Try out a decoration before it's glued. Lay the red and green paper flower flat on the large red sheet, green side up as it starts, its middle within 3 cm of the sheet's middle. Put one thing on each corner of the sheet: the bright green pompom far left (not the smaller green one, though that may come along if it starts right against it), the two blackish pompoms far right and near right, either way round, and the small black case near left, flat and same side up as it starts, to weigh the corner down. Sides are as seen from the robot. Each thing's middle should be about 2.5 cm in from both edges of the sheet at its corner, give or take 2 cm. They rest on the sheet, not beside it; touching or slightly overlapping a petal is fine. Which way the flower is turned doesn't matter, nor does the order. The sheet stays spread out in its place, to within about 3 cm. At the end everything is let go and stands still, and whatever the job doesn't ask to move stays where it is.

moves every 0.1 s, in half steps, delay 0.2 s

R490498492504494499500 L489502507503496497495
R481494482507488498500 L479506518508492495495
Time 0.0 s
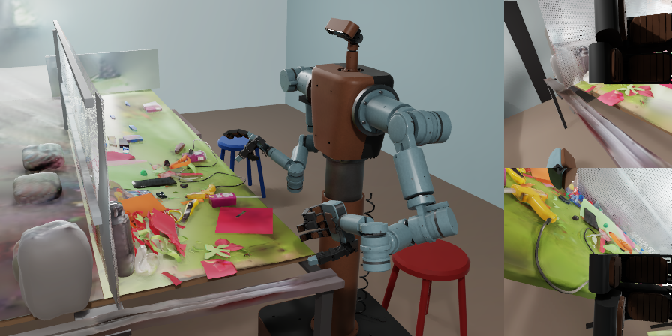C520 R483681788428564474534500406145e557676809 L535678583412536469467499594147e605665578

R459488466518478496487 L451508536517484489488
R438486452527466495487e479498529 L431514550526476482490e479512529
R423486443532456493487e467494545 L412514562531472479485e471516540
R416488438538454490489 L405518570532470475487
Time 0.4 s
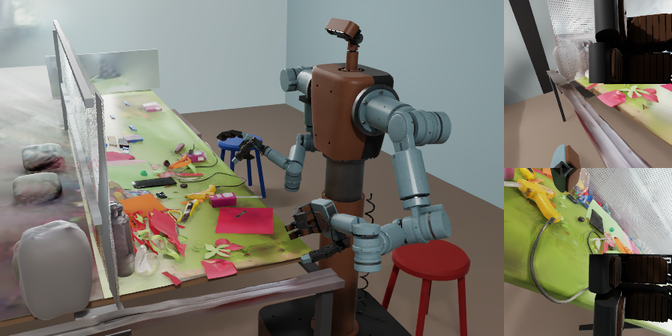C520 R475679781435571471550511414130e553675815 L525680589420547463454491588129e601667584

R411488434537450492484 L397514574533468478484
R410494436539450491488 L399516574535466479488
R410500436539450491485 L399516574536466477483
R410502436539450491489 L398514576534466476488
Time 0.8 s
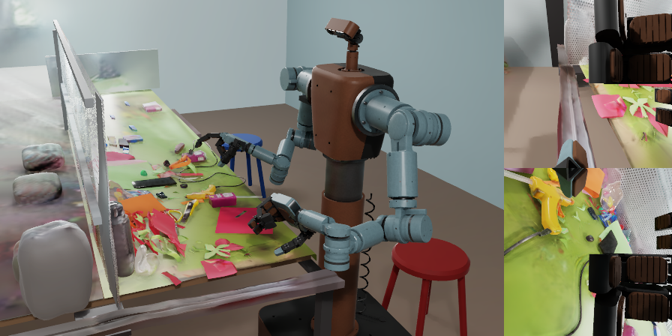C520 R456680768454585474578526444104e541671826 L505684602441570460431482570101e592670596

R412508438539452491484 L398514576534466476483
R412512438539452491489 L400514577536468477487
R409518440541450491485 L409510569531472479487
R409520440541450491489 L419508565528474482492
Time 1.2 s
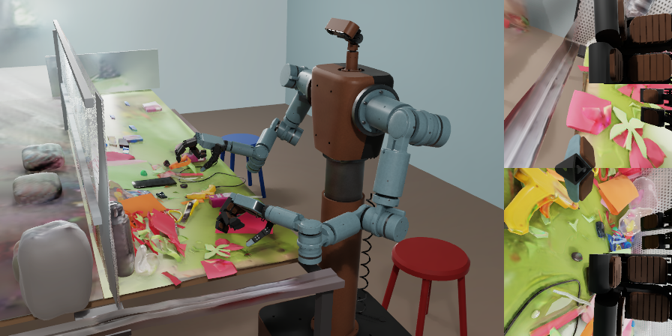C520 R438683754470594486595528486079e523662835 L483688616466589468411482543073e582669612

R416520449536458494488 L445506546519484488493
R425518454531464496492 L467502533512492491500
R446510468524476498494 L483500517506496496500
R464502483516486502500 L496498511
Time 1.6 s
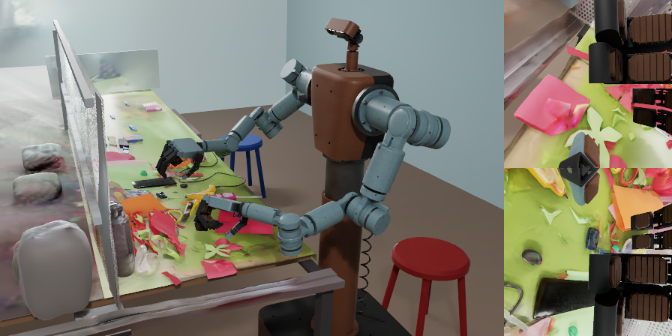C520 R422690742481598502595518525058e505650834 L470690625480595478405486526062e575666621

R486500486506492502500 L500500506
R494496494 L500498506
R500498494 L500498506
R502498494 L500500506
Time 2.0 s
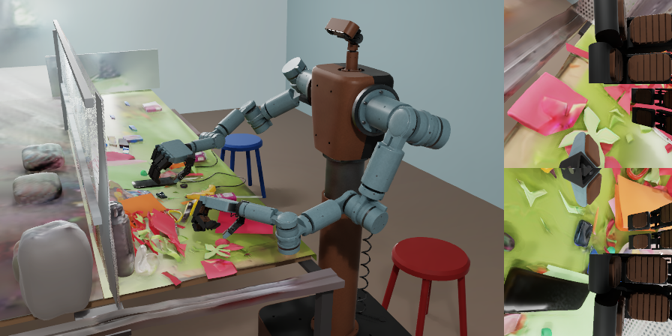C520 R417691741480598508593517532057e497644830 L470690626480596479404486526062e574665622

R502496494
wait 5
R494506506504498501500
R487512512508496503500
R477526523517494511500
R467540533524492515500
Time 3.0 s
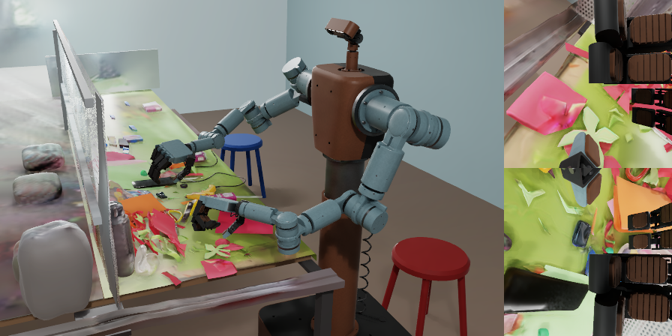C520 R416691741479597510593517534057e496643829 L470690626480596479404486526062e574665623

R473546527517494511500
R483548517508496507500
R494540506
R497530501
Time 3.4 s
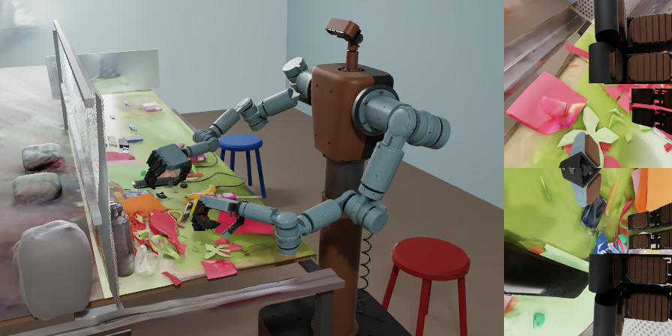C520 R411700746470593519589520540057e494641826 L470690626480596479404486526062e574665623

R500514500
R500504500
hold
hold
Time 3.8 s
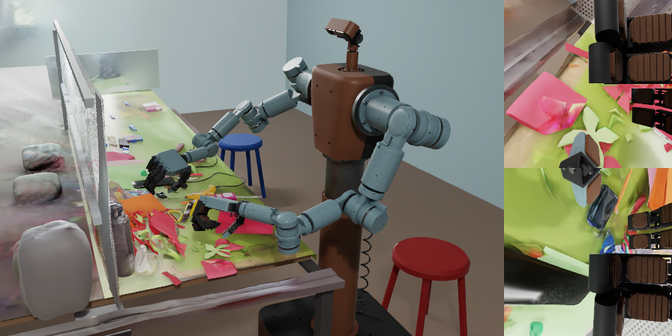C520 R410704747470593520589521540057e494643823 L470690626480596479404486526062e574665623

hold
R502502501
R502504501502502501500
R501504503
hold
R500504500
R500506500
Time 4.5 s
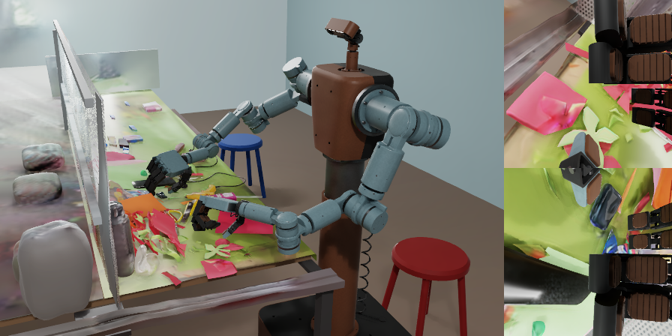C520 R411705747469593522589520540057e494643823 L470690626480596479404486526062e574665623

R500506500
hold
R501502498
R501504498
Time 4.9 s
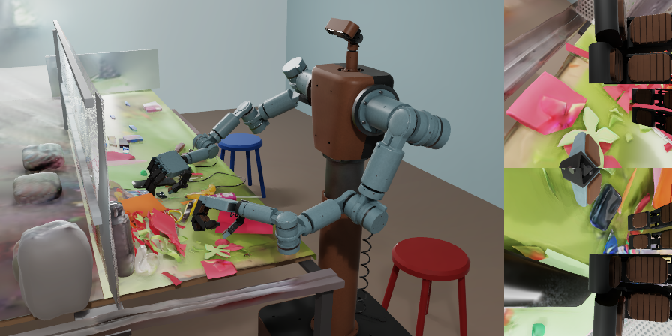C520 R410705747469593521590521540057e494644823 L470690626480596479404486526062e574665623

R500506500
hold
hold
R500504500
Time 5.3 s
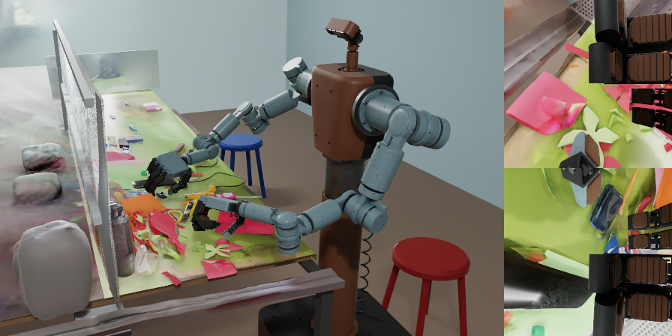C520 R410706747469593521590521540057e494644822 L470690626480596479404486526062e574665623

R500506500
hold
R502502501
R502504501
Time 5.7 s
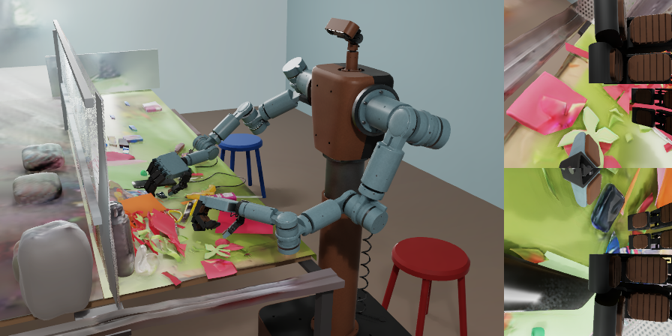C520 R410707747470593521590520539056e494644822 L470690626480596479404486526062e574665623

R500506500
hold
R500500500
hold
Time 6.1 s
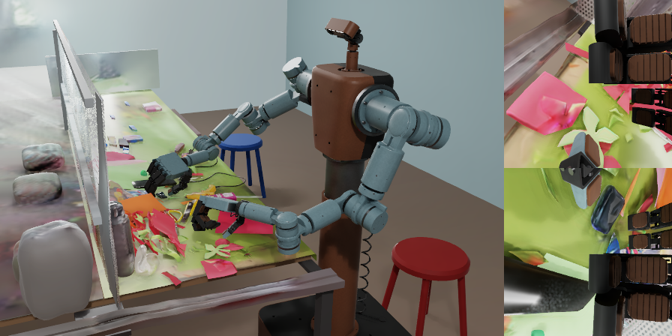C520 R411707746470593520590521539055e494645821 L470690626480596479404486526062e574665623

hold
hold
R500506500500500500493
R500512500498500499493
R500510500500500500491
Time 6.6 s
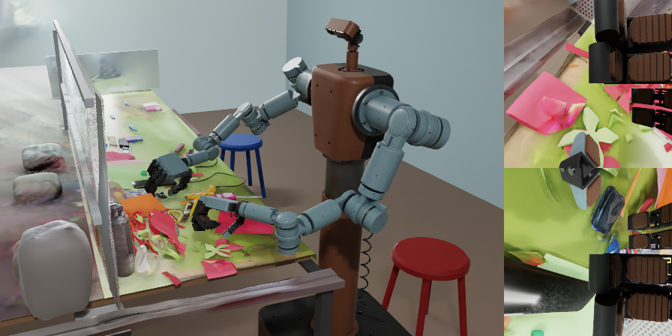C520 R411707746470593520590521539050e494645821 L470690626480596479404486526062e574665623

R499508502502500501494
R500506500500500500490
R500504500500500500492
R500504500501500498487
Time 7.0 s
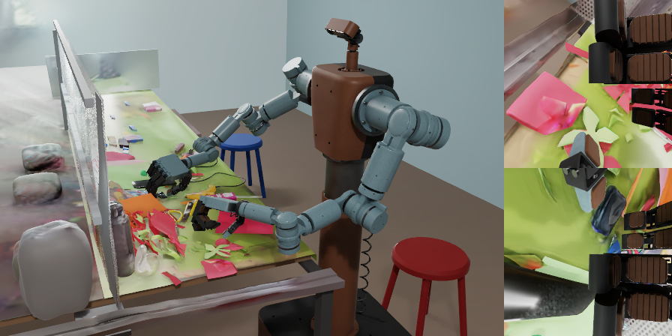C520 R410708746469593519589522539037e494645819 L470690626480596479404486526062e574665623

R502504501501500498490
hold
hold
hold
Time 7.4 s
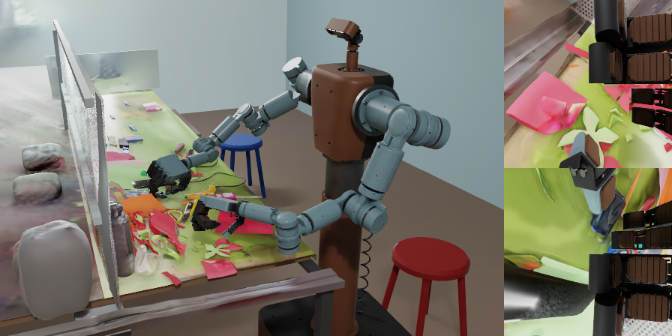C520 R410708746469593519589521539023e494645819 L470690626480596479404486526062e574665623

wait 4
R501492503
R501482503
R499464502
R498446499
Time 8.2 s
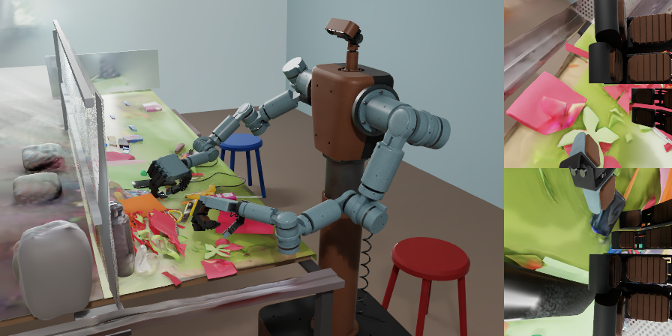C520 R411708747470593521590520540021e494644821 L470690626480596479404486526062e574665623

R497454501
R499470502
R499484502
R500494500
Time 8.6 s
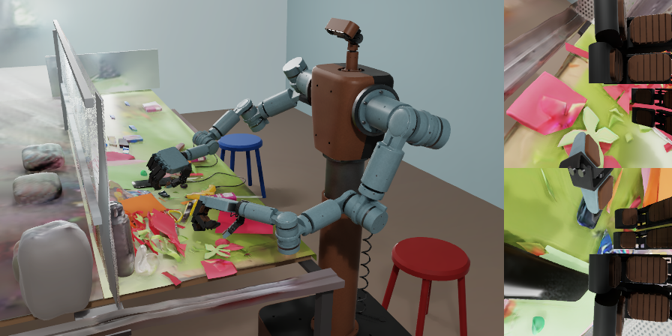C520 R411700747471593521590519540020e494641826 L470690626480596479404486526062e574665623

hold
hold
hold
R499504502492502497511
R500510506488504493511
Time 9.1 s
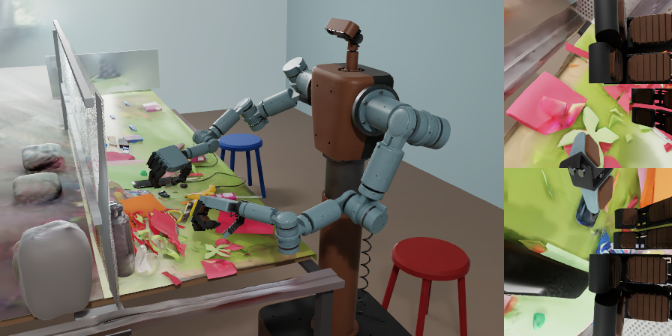C520 R411700747470593521590520540020e494641827 L470690626480596479404486526062e574665623

R502526511483506489522
R504536512478508486518
R503540510488506491508
R501538504
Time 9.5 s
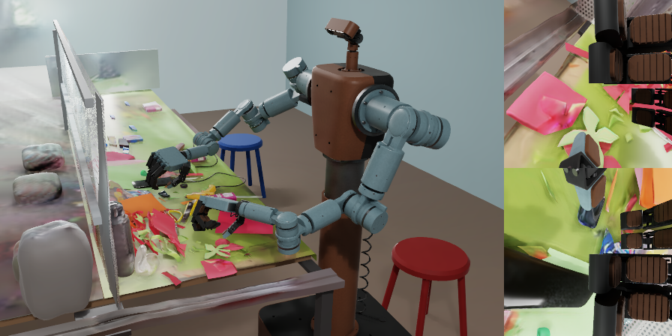C520 R411703749478597508593518533045e495643825 L470690626480596479404486526062e574665623

R503522499
R503506499
hold
hold
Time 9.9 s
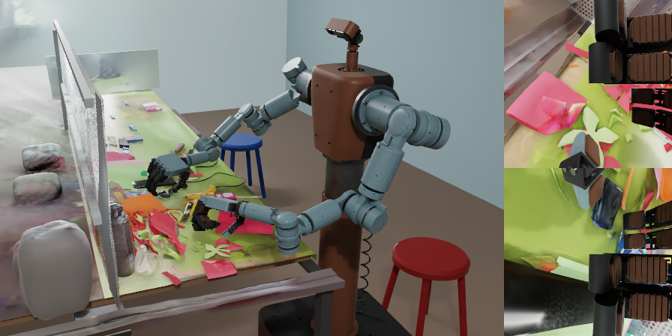C520 R411708749479597508593518532045e496646822 L470690626480596479404486526062e574665623

R500502500
R500504500
R499504502
R499502502
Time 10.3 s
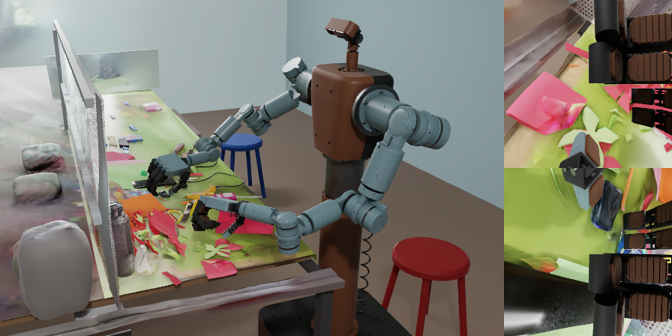C520 R411708749479597507593518532045e496646822 L470690626480596479404486526062e574665623

R500504500
R500506500
R500500500
R500500500
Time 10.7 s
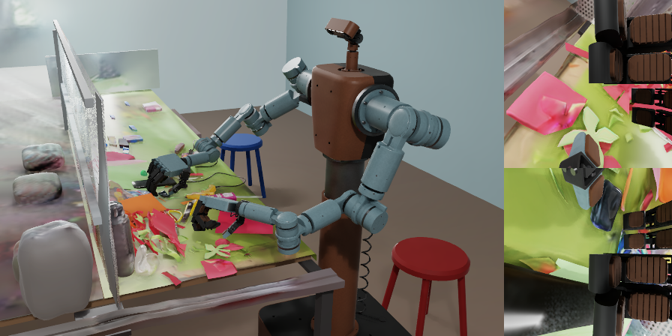C520 R411708749479598506593518531045e496646822 L470690626480596479404486526062e574665623

R500500500
R500498500
R502496501
R500496500
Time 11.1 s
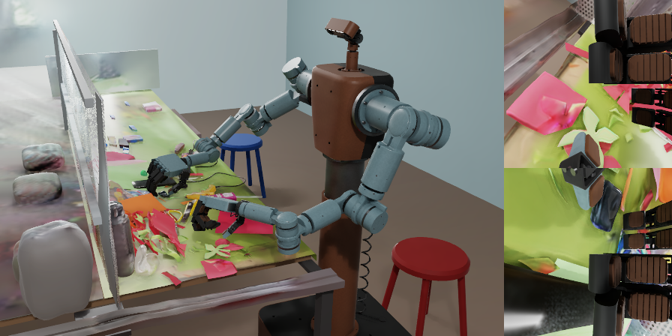C520 R411708749479598507593518531045e496646822 L470690626480596479404486526062e574665623

hold
hold
R502502501
R501504503
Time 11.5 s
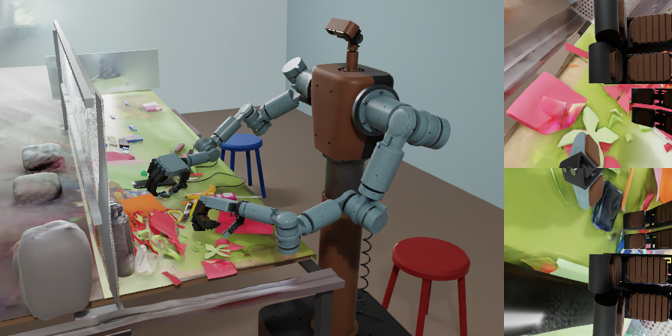C520 R411708749479597508593518532046e496646822 L470690626480596479404486526062e574665623

R500504500
hold
R500504500
R502506501
R500500500
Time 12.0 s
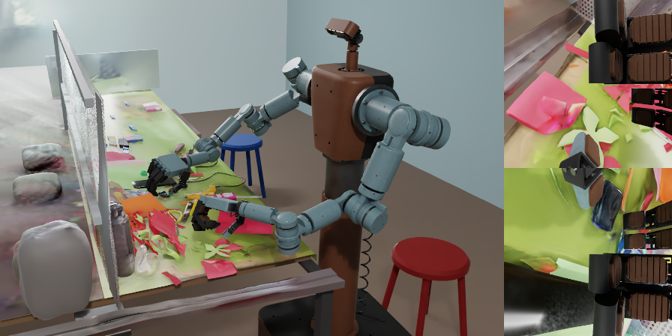C520 R411708749479598507593518531045e496646822 L470690626480596479404486526062e574665623

R500500500
R500500500
R502498501
R502496501
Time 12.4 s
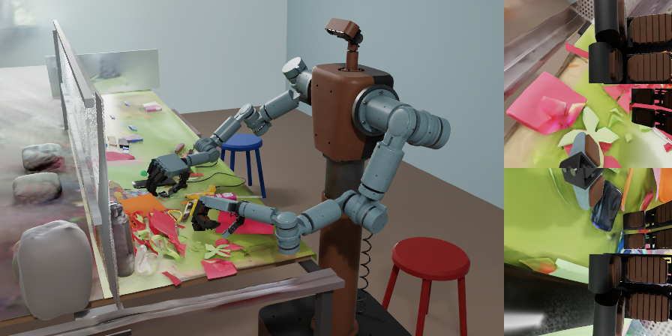C520 R411708749479598507593518531045e496646822 L470690626480596479404486526062e574665623

hold
hold
hold
R500500500500500500492
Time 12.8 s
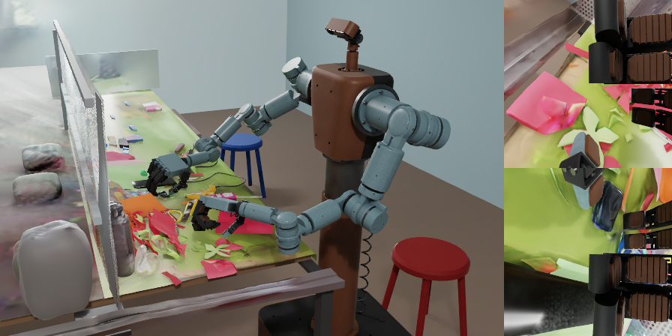C520 R411708749479597508593518532046e496646822 L470690626480596479404486526062e574665623

R503500499500500500492
R502502501500500500493
hold
R501502498
R501504498
